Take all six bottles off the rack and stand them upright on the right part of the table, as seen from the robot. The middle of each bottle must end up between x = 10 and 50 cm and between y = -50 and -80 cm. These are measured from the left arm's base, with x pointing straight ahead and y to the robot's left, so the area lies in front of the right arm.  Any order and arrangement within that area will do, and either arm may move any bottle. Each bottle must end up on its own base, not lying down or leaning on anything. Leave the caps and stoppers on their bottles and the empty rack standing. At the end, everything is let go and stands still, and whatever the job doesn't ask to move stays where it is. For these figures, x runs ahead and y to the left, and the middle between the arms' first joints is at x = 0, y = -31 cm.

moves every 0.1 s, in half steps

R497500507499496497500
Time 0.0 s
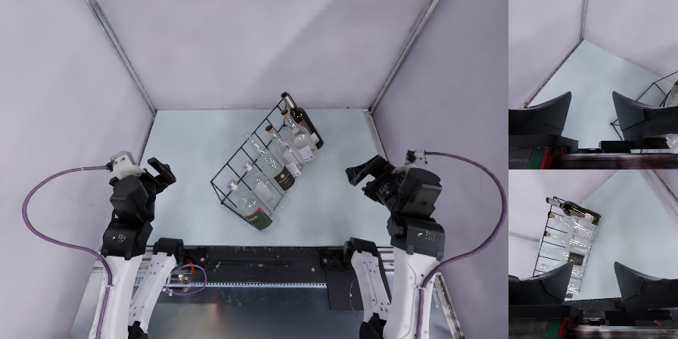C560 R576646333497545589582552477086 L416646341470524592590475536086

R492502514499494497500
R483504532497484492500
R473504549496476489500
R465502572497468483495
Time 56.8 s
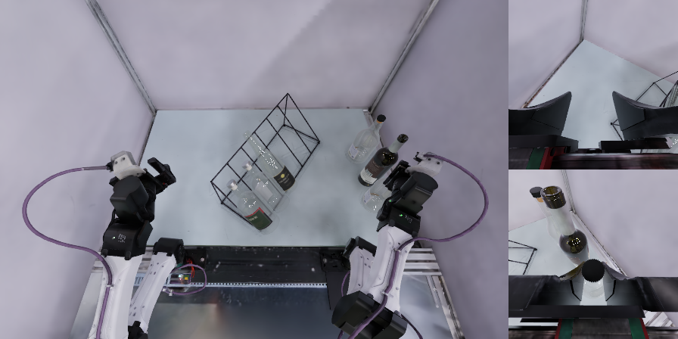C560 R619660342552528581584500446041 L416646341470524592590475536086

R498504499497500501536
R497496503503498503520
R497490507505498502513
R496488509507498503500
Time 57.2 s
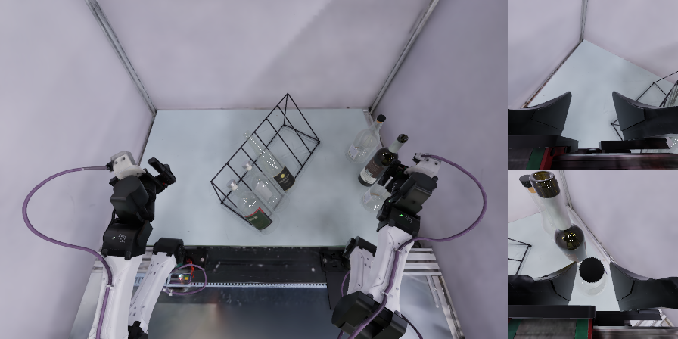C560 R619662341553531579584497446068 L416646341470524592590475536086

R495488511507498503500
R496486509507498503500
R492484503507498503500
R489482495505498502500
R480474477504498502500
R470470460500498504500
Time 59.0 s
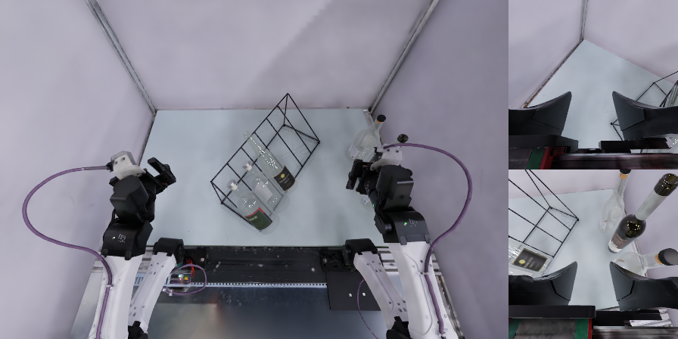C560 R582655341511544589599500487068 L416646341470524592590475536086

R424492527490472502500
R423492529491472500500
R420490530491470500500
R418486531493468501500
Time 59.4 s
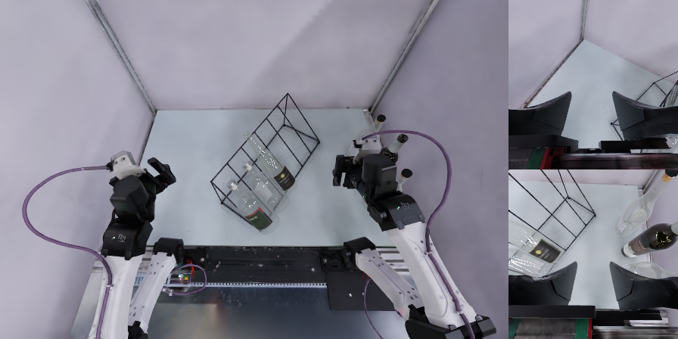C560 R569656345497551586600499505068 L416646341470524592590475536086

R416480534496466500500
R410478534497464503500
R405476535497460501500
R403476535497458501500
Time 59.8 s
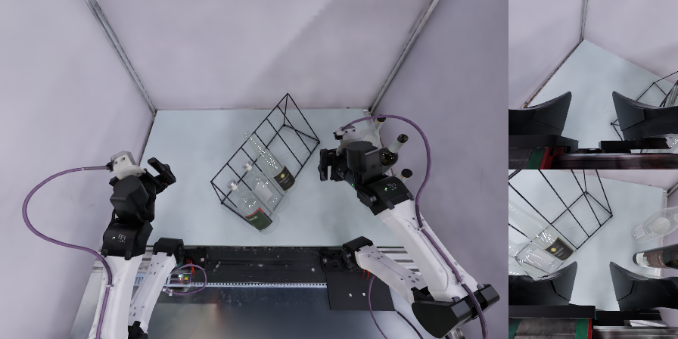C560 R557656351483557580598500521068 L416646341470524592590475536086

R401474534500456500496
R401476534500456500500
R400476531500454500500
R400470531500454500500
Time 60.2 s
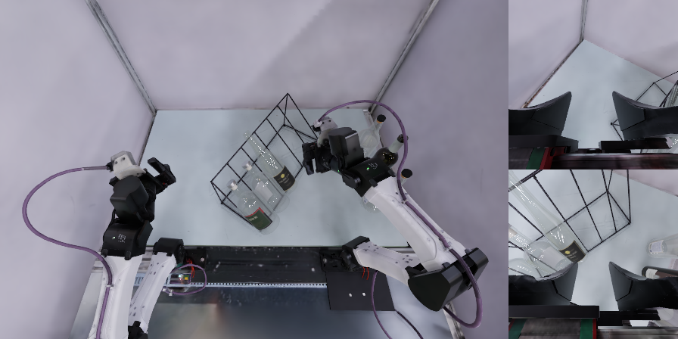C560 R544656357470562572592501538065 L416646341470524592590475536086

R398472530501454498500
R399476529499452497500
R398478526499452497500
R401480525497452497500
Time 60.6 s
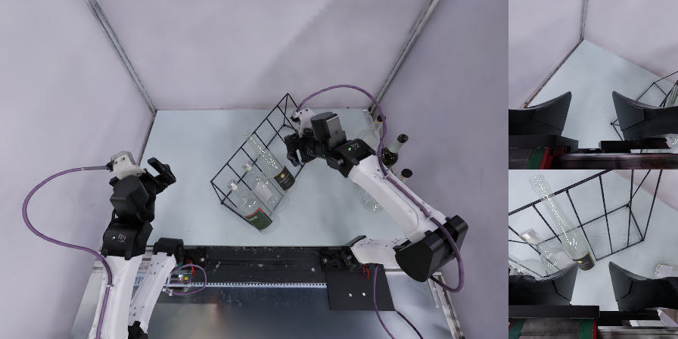C560 R529654364457564563583501556065 L416646341470524592590475536086

R401484519496452494500
R404488513494450493500
R411492508493452492500
R421494504493456492500
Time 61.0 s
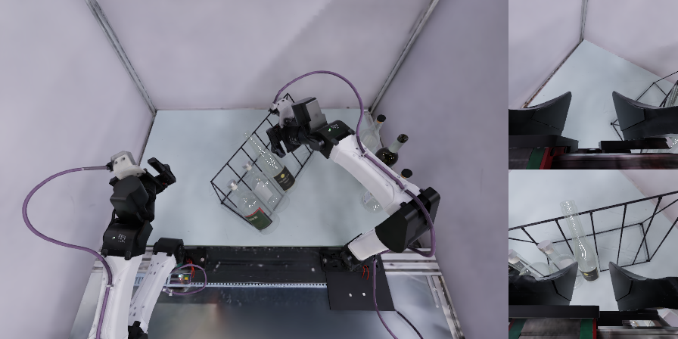C560 R515652371447567552571501571065 L416646341470524592590475536086

R436498495494462493500
R447500491494468493500
R457502487496474494500
R463502490495476496500
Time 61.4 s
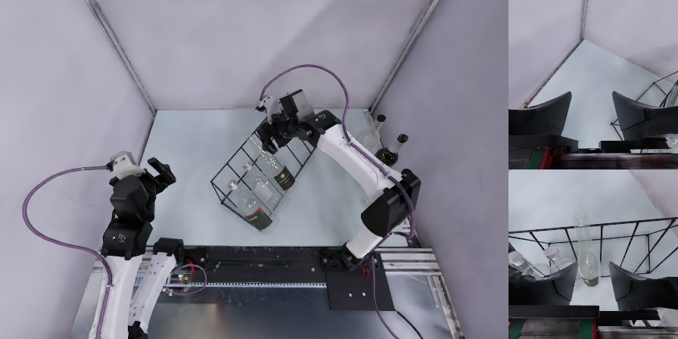C560 R508653373443569545562500578065 L416646341470524592590475536086

R468502488497480497500
R475500487497484497500
R476502485497486497500
R478502486498486499500
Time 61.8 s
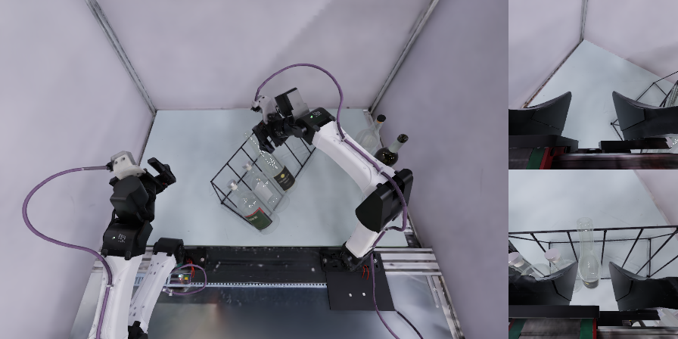C560 R505653374442570542559500581065 L416646341470524592590475536086

R476504489498488499500
R479504488498488499500
R478502490498490499500
R479500488500490500500
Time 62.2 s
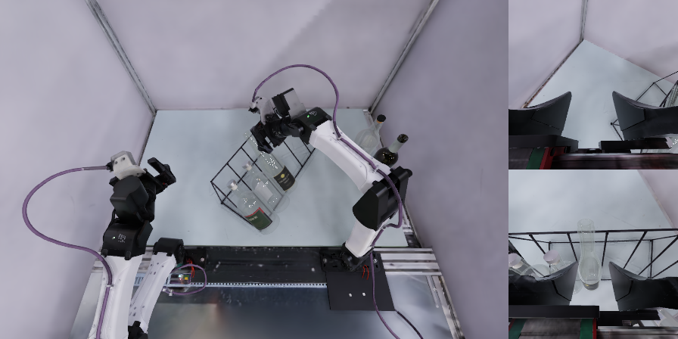C560 R504655375442571541558501581065 L416646341470524592590475536086

R482496487500490500500
R486494487500490500500
R488494488500492500500
R489494486500492500500
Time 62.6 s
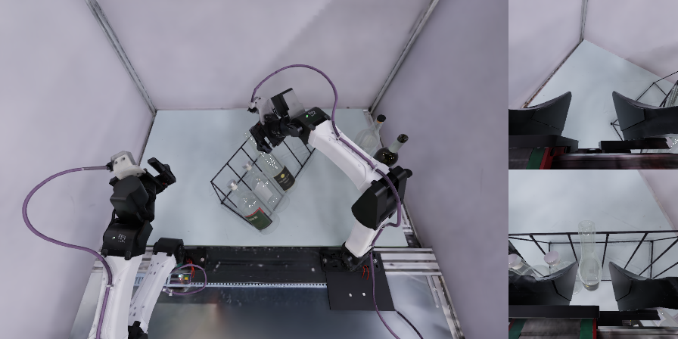C560 R503655375442571540558501582065 L416646341470524592590475536086

R489494486500492500500
R489496486500492500500
R493496490499494502500
R498498495
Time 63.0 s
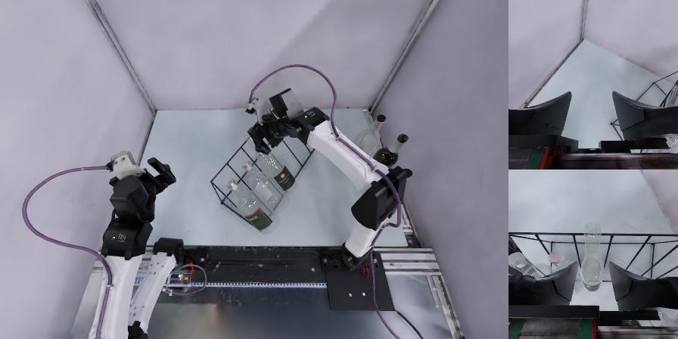C560 R501654373440570538555501584065 L416646341470524592590475536086

hold
hold
hold
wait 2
R492508507500502500492
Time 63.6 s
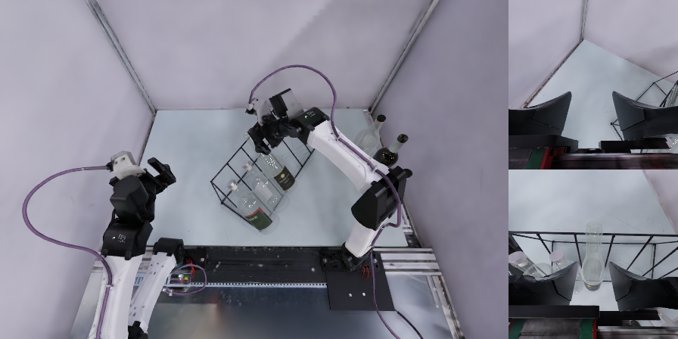C560 R501655373440571538554501584064 L416646341470524592590475536086

R483518512500502500492
R470532522500504500488
R456542528502504501493
R450542532504504502494
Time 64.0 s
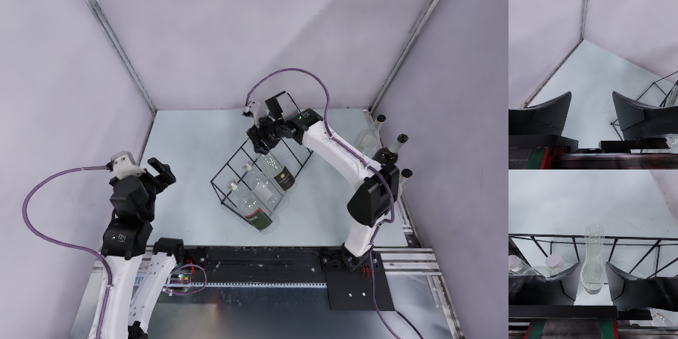C560 R498660374441572535553502585051 L416646341470524592590475536086

R451536535505506502500
R463524533505506502500
R470512532507508503500
R479500526506508505500
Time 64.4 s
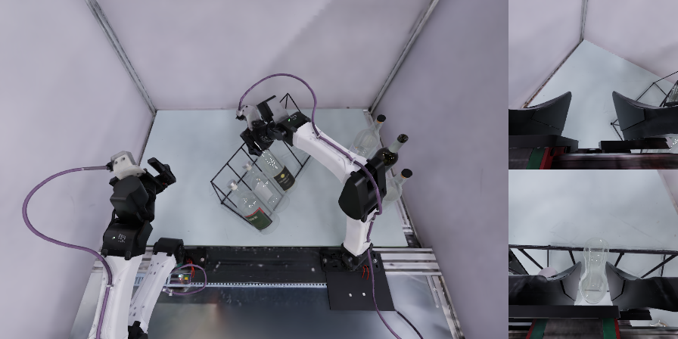C560 R494666377441573535553502585050 L416646341470524592590475536086

R485494519506508505500
R487492514506506505500
R490494513505506502500
R491496511505506502500
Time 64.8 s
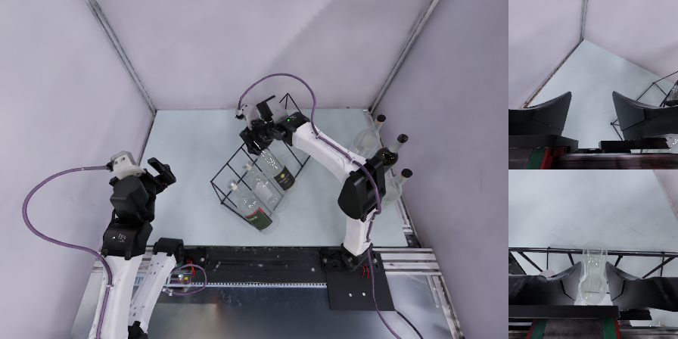C560 R493665378441572536553502585050 L416646341470524592590475536086

R491496509504506502490
R491498509504506502490
R495498506502504501493
R498500505
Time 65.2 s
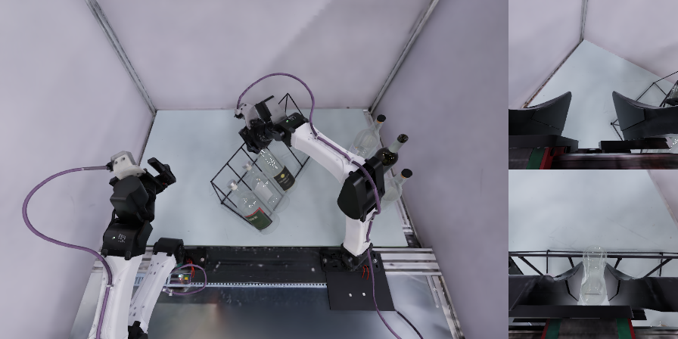C560 R492665379441571538555501584041 L416646341470524592590475536086

hold
hold
R500500500500500500460
R501500498500500500460
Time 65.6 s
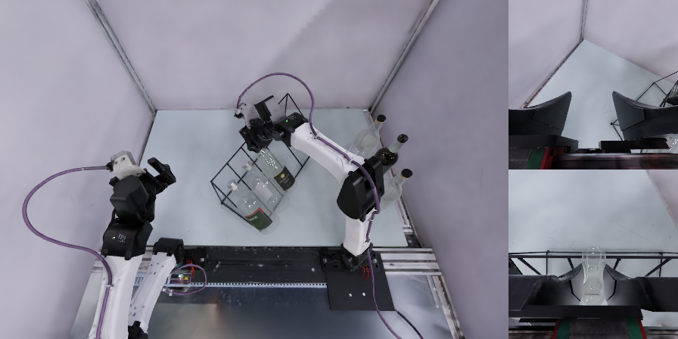C560 R492665379441571539555500583035 L416646341470524592590475536086

R501500498500500500466
R501500498500500500466
R501500498500500500466
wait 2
R501492498501500503490
R501484498
R503464499505500509490
R503442497509500515490
R510416493514500522490
R516390490518500528490
R529370480523500537490
R537354471528498544490
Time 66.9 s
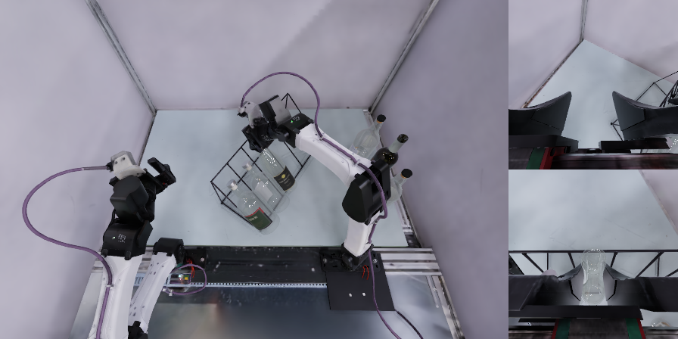C560 R495661378439568542557500582035 L416646341470524592590475536086

R543350463533496548490
R545350459536494552490
R546352457537492554490
R544354456539490555490
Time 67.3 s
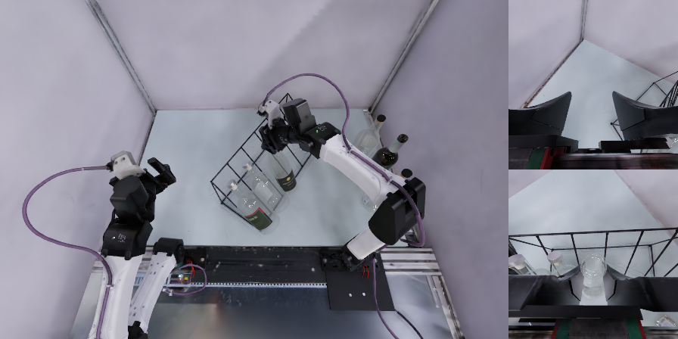C560 R506653372433557548560502580035 L416646341470524592590475536086

R541356455540490556490
R533360458542488552490
R518366464540486547490
R511368467537486543490
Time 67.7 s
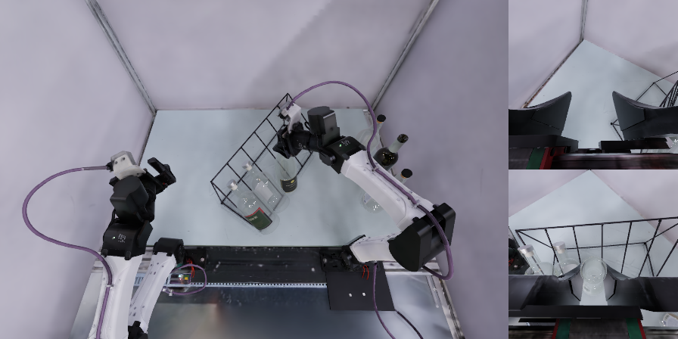C560 R515648367429546553561504579035 L416646341470524592590475536086

R504370471536484541490
R502370472537484539490
R502368472538484537490
R491372476537484535490
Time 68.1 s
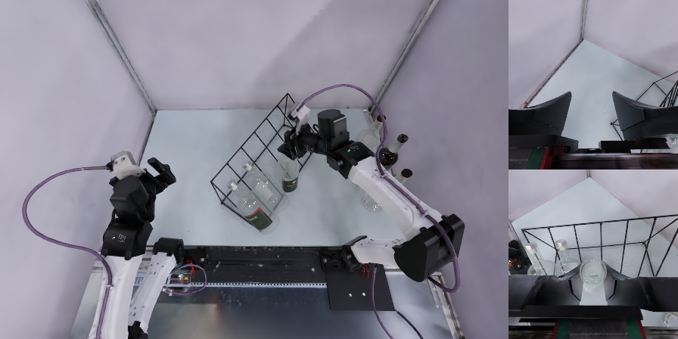C560 R519647365427541554561505579035 L416646341470524592590475536086

R494368475537484535490
R496364474537484535490
R496364474536484532490
R494366475536486532490
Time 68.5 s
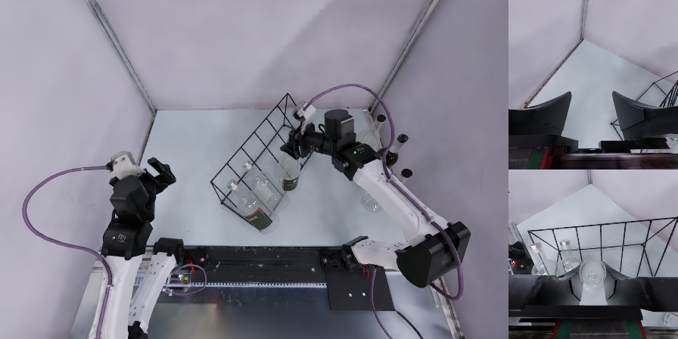C560 R520643363425537555561505579034 L416646341470524592590475536086

R489380480534486527490
R488394483530486525490
R489400486529488524490
R489400486529488524490
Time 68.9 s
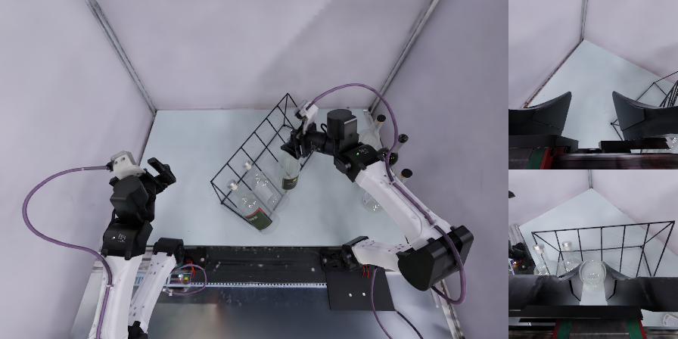C560 R520641363424535555560505580034 L416646341470524592590475536086

R487400485529488524490
R486404487528488521490
R484416491524488520490
R486436498519490515490
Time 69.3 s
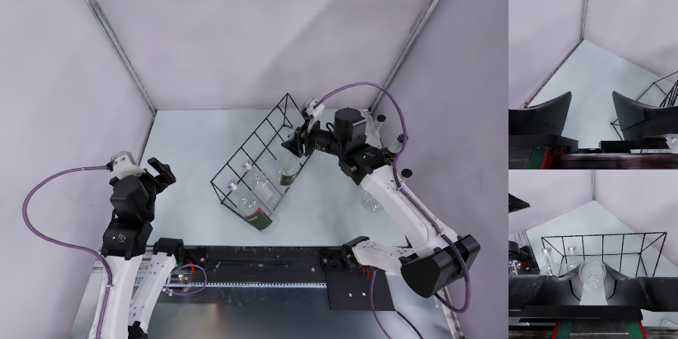C560 R520633361420526554557503582034 L416646341470524592590475536086

R489456504513494510490
R492470507510498507490
R495480506507500503490
R498490508
